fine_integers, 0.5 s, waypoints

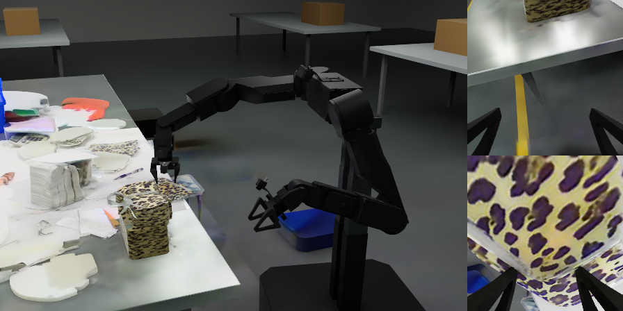R 693 -179 21, 0 0 -100, 100 -7 0, 64. L 427 266 52, 82 7 -56, 0 -99 -12, 99. Base. Camera 702 1690 803, -14 -93 -34, -99 14 0
69310,-17930,2080,22930,21413,18,6448,42671,26635,5199,-26843,847,-14068,9928,0,0,0

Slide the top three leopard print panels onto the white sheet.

69309,-17931,2080,22935,21426,6,6500,42675,26624,5175,-26843,848,-14067,9928,-899,2237,0
